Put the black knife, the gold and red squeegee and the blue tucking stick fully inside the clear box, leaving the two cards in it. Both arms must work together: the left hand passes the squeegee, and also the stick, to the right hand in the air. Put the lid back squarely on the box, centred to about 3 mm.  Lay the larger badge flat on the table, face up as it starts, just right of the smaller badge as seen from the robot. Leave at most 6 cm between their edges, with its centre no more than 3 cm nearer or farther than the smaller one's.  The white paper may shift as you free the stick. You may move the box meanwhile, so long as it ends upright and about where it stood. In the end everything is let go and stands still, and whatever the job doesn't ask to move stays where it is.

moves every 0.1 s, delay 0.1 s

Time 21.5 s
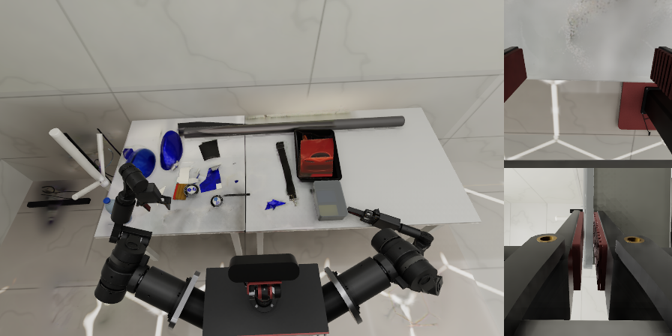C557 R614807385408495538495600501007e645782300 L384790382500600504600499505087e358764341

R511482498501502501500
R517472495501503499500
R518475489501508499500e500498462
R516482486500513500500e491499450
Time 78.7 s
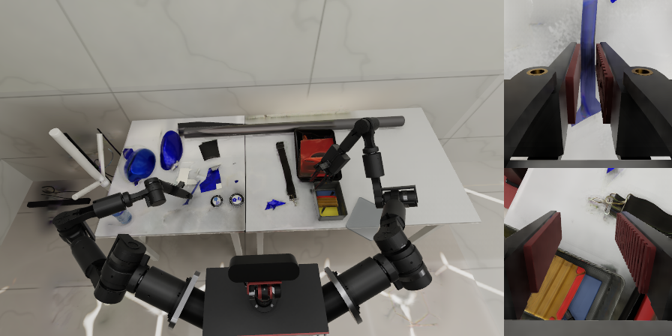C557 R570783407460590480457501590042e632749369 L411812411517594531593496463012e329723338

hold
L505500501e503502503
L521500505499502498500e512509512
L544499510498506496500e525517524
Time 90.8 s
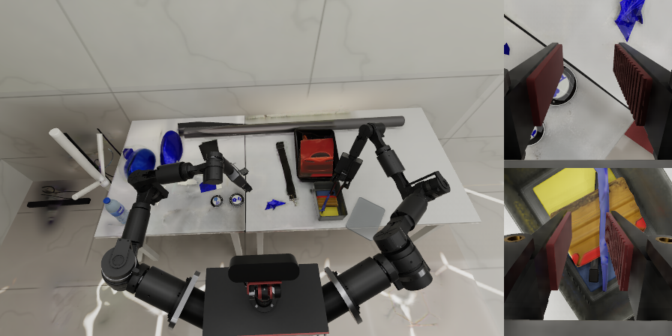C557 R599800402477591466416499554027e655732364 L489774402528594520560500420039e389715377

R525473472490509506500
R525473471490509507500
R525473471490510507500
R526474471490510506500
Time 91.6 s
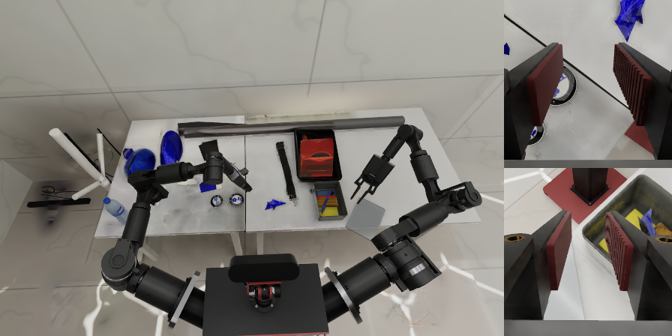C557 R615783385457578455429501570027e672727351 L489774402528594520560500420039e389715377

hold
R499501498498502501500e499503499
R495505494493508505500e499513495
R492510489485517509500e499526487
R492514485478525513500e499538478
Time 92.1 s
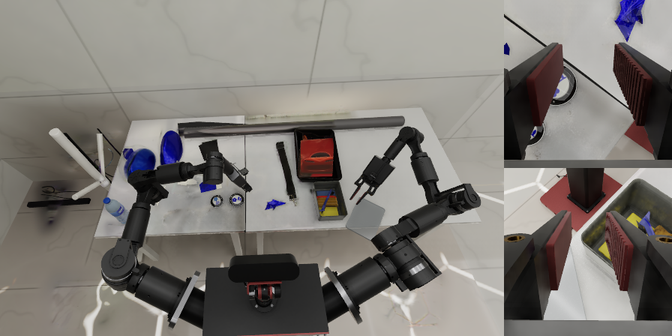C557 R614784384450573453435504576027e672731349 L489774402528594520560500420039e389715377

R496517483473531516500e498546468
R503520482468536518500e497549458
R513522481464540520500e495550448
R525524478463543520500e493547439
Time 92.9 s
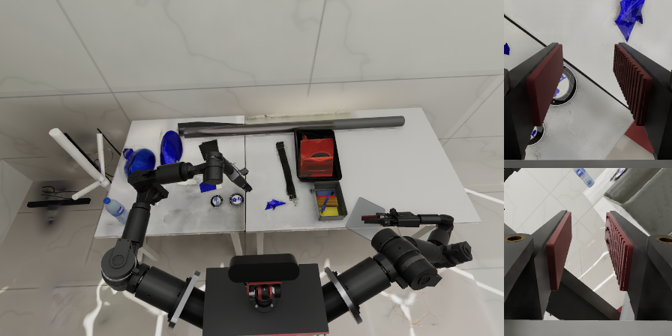C557 R630801366401503511509575566027e668764310 L489774402528594520560500420039e389715377

R547521458478532513500e487512448
R536516462485524509500e489506462
R522510476491514505500e494502479
R509504489497506502500e499500494
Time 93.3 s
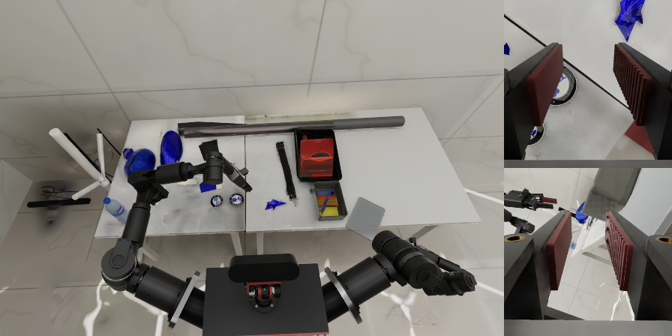C557 R647809351413496550516592535027e664769290 L489774402528594520560500420039e389715377

R502501498
hold
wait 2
R498505500498502501500e496503495
R493518500492508505500e483508477
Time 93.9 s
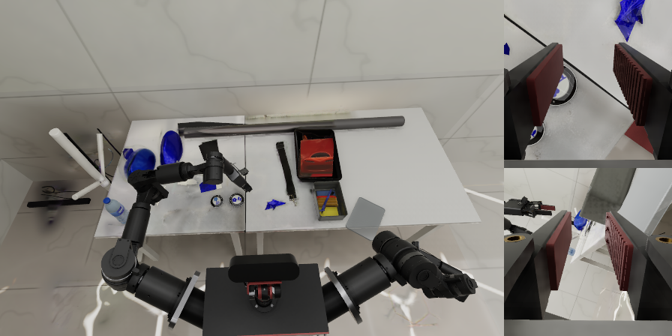C557 R649810350415496552516593533027e663769288 L489774402528594520560500420039e389715377

R491529501487517509500e467513456
R496531501485524512500e454512443
R503524500486526512500e448508443
R510515499488524511500e452503452
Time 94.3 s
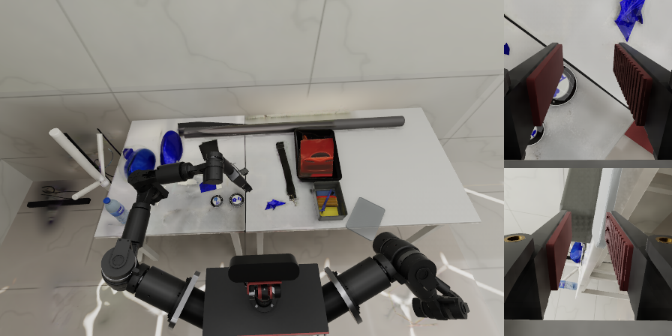C557 R646820351429497570509599513027e652774273 L489774402528594520560500420039e389715377

R510507497493516507500e467500470
R505502498498506502500e486500489
hold
hold
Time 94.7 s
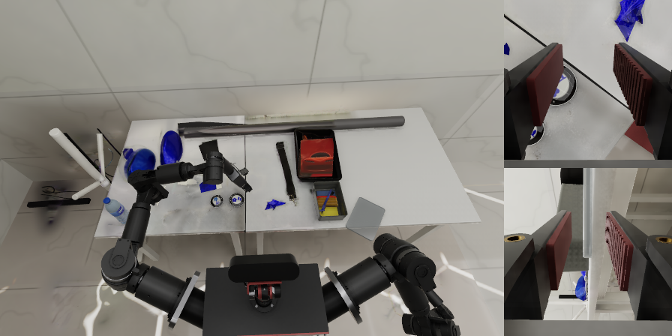C557 R649823351447500585499600500027e638775259 L489774402528594520560500420039e389715377

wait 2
R498500503
R496500506
R495500507500500500496
R495500507
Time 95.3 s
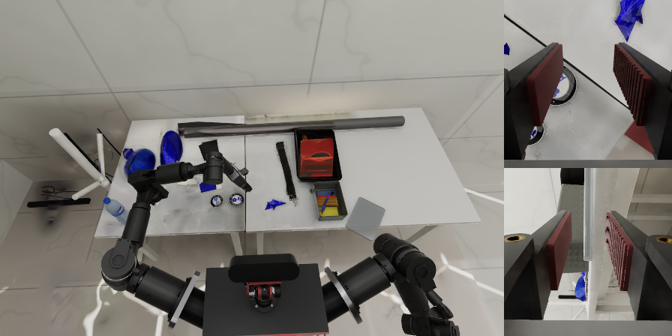C557 R649823352447500585500600500027e637775259 L489774402528594520560500420039e389715377

R495500508
R495500508e492505502
R497500504500500500495e493504503
R499500501500501500495
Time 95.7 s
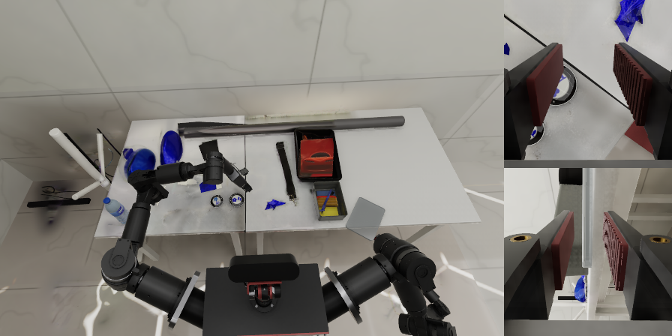C557 R647824355447500585500600500022e635776259 L489774402528594520560500420039e389715377

R500500500500500500493
R500500500500500500493
R500500501500500500493
R500500500500500500495
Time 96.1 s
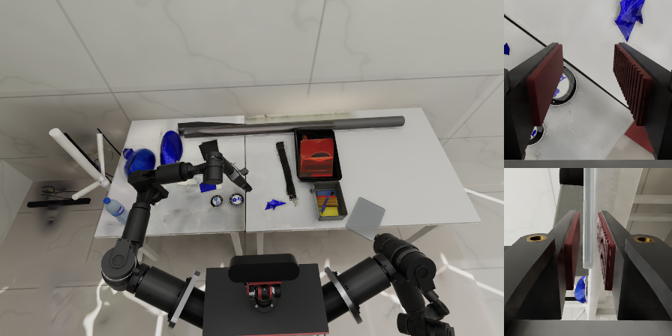C557 R647823355447500585500600500012e634776259 L489774402528594520560500420039e389715377

hold
hold
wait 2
R500500500500500500495
R500500500500500500495
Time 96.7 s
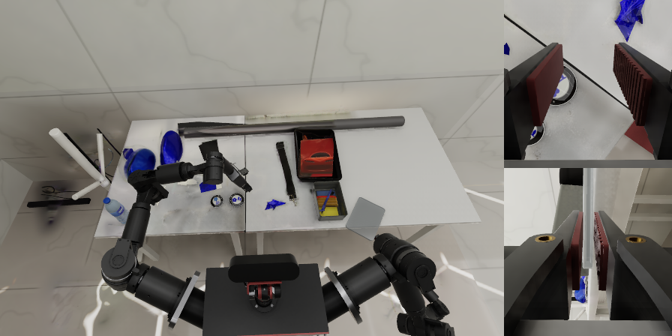C557 R647823355447500585500600500008e634776259 L489774402528594520560500420039e389715377

R500500500500500500495
R500500500500500500507
hold
R500478500501500501500
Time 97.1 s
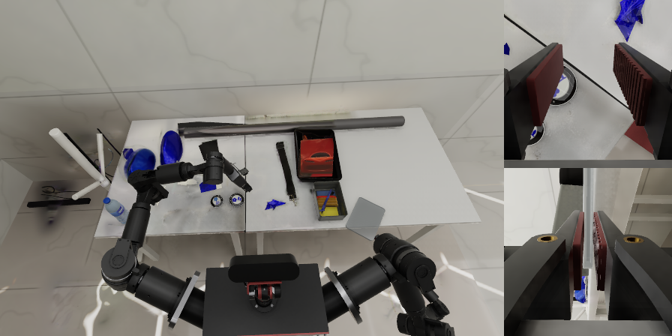C557 R647823355447500585500600500007e634776259 L489774402528594520560500420039e389715377

R500456500
R500452499502498501500
R499456499502496501500
R496473502502490501500
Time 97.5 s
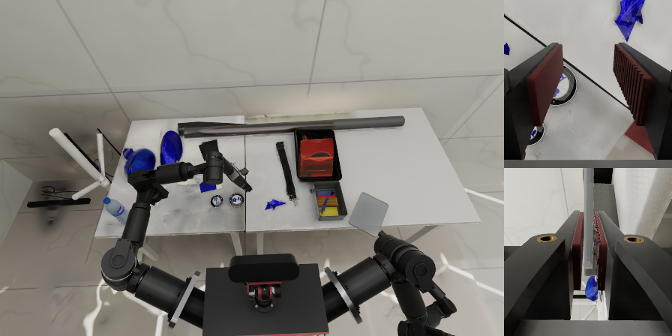C557 R646808356446497584496600501007e633773254 L489774402528594520560500420039e389715377

R494487504503484501500
R493492506502482501500
R493493508502482501500
R493493507502481501500e536502545
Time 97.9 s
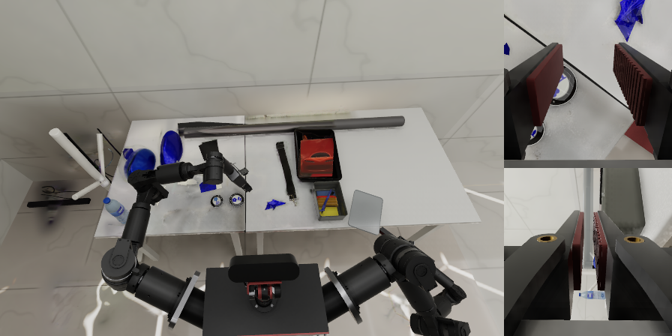C557 R644801357429494570494600503007e646772261 L489774402528594520560500420039e389715377

R494493507502481501500
R497496506501490500500
R500499503
hold
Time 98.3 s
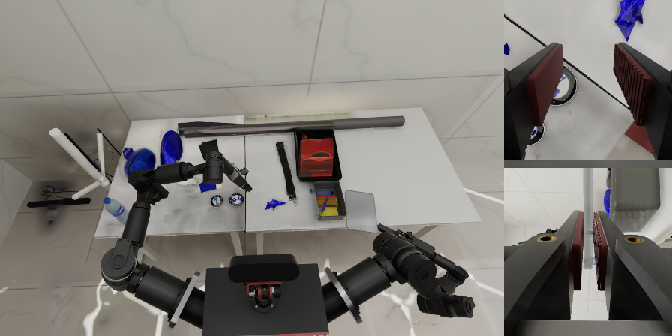C557 R641799359417492555493600504007e656772276 L489774402528594520560500420039e389715377

hold
hold
R485504517500496500500e500504513
R451510554501489499500e498512535
R424508578502485498500e496515551
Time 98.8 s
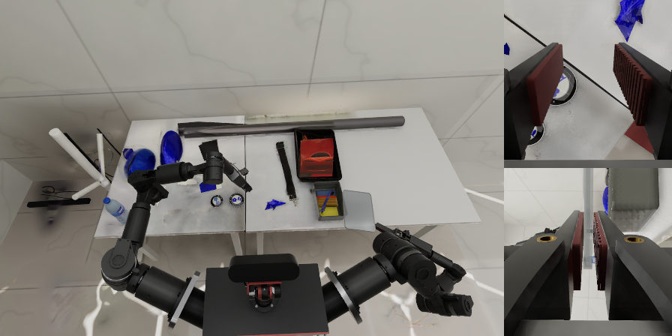C557 R636801365415492551493600503007e656773279 L489774402528594520560500420039e389715377

R433501563503487498500e495511543
R467497529503494499500e497505521
R492498506
hold
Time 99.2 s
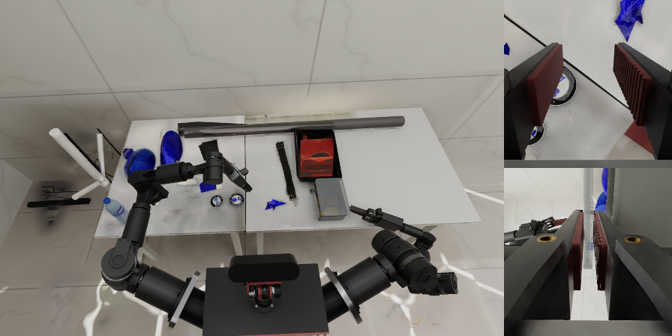C557 R615801384408493539494600505007e654777293 L489774402528594520560500420039e389715377

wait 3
R500504500
R500508499
R500510498
R500509499
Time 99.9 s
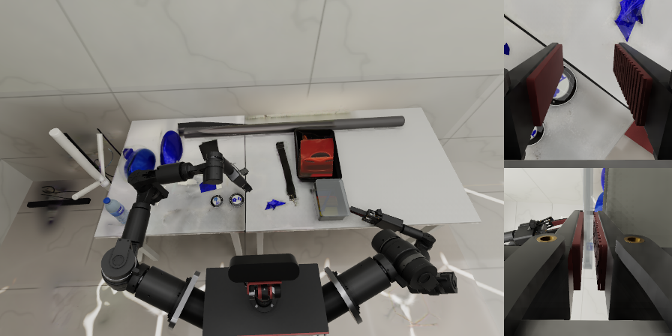C557 R615803384408492539494600506007e654777293 L489774402528594520560500420039e389715377

R500509499
R500509499
R500505501
R500501503
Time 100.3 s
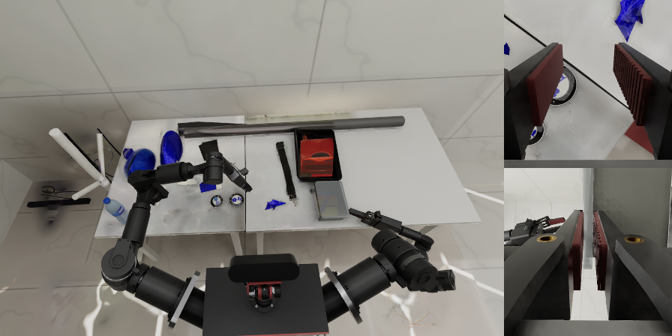C557 R615807383408492539494600505007e653777295 L489774402528594520560500420039e389715377

R500501504
R500501504
R500501502498500500500
R500501500496500500500
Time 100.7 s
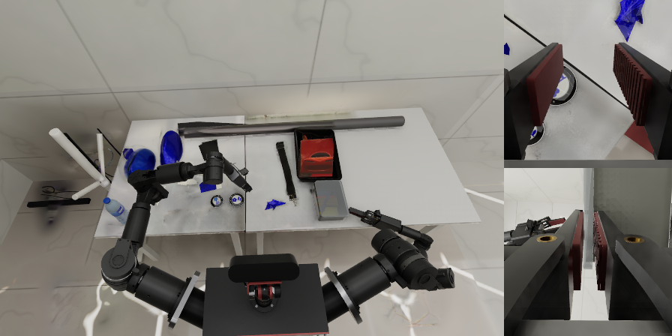C557 R615807385408492539493600505007e653777296 L489774402528594520560500420039e389715377

R500502500496501500500
R500502500496500500500
R500501500497500500517
R500501499499500500517
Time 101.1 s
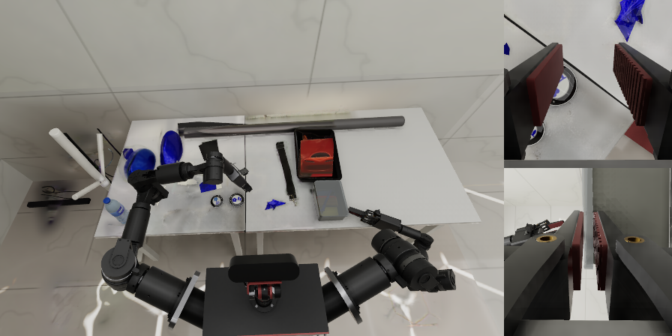C557 R615807385408494539493600500009e654777295 L489774402528594520560500420039e389715377

R500501500500500500513
hold
hold
hold
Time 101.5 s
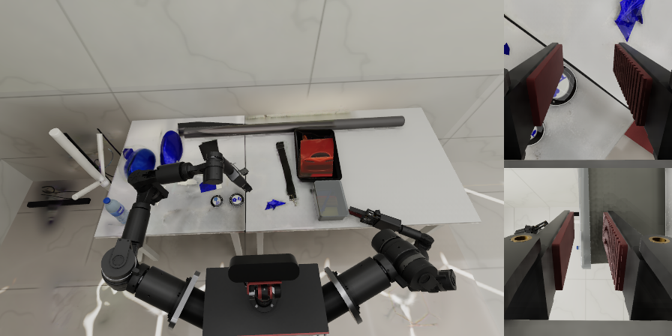C557 R615807385408495540494600499023e654777295 L489774402528594520560500420039e389715377

hold
R504499503501500498500
R509499505501499497500
R507491514501499496500
R503483522500500495500
R499488518500500497500
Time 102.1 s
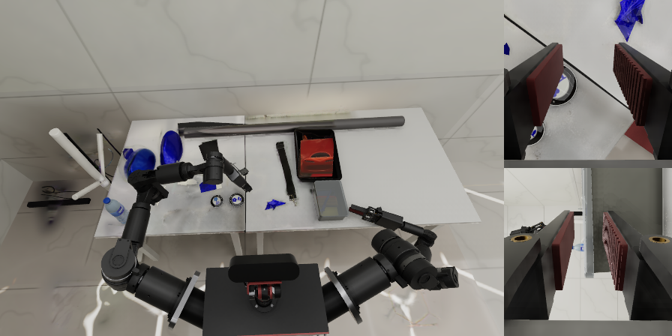C557 R617805389408499539498600499023e656776297 L489774402528594520560500420039e389715377

R498497511
R497500510
R496499510
R496500507
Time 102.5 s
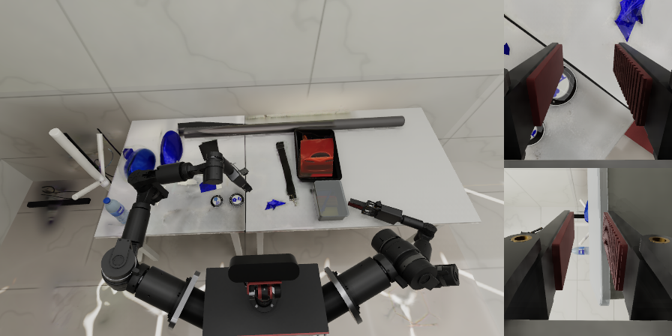C557 R616803394408500539500600500023e657775299 L489774402528594520560500420039e389715377

R495500504
R495500502
R496500502
R496500502
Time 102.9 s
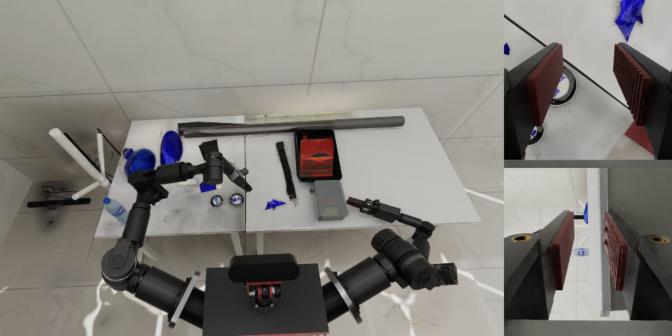C557 R615803396408500539500600500023e656775300 L489774402528594520560500420039e389715377

R495500502
R508490495500500500512
R521480488500500500512
R526477485501500500519
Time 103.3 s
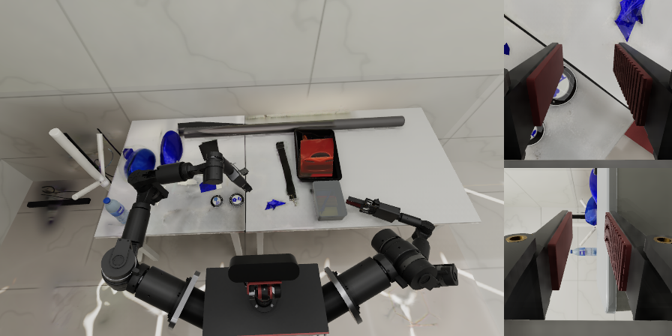C557 R614802396408500539500600499025e656775299 L489774402528594520560500420039e389715377

R527478484501500500513
R516487491500500499509
R505497498
hold
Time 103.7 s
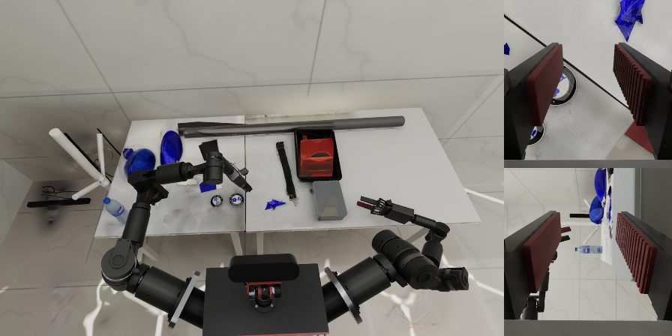C557 R624793390408500539500600500043e662772295 L489774402528594520560500420039e389715377

hold
hold
hold
hold
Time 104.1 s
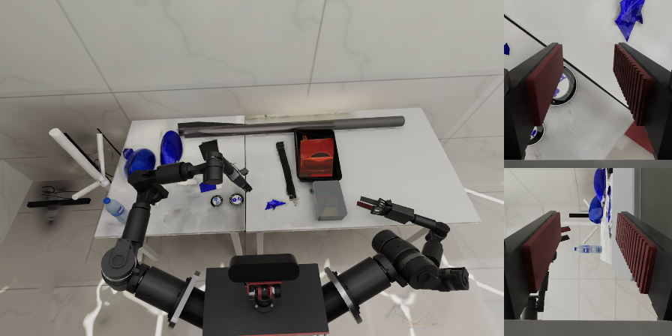C557 R624793390408500539500600500043e662771295 L489774402528594520560500420039e389715377

hold
hold
hold
hold
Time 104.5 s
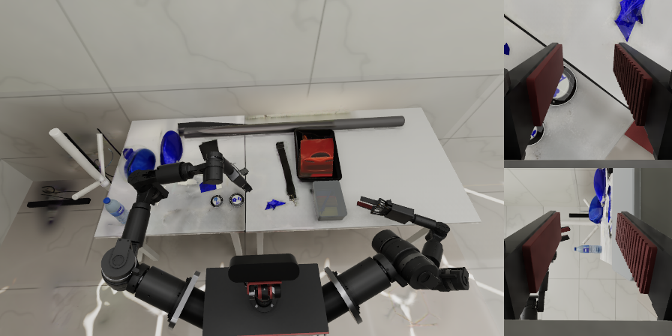C557 R624793390408500539500600500043e662771295 L489774402528594520560500420039e389715377

hold
hold
hold
hold
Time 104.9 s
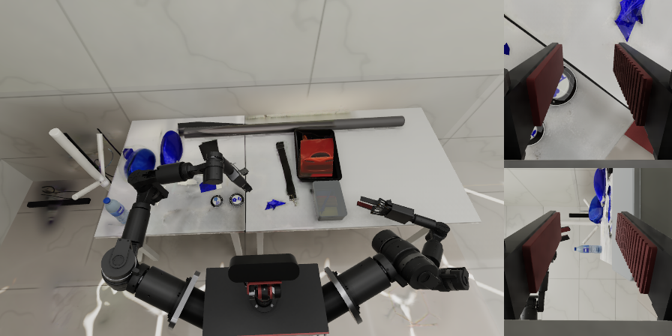C557 R624793390408500539500600500043e662771295 L489774402528594520560500420039e389715377

done
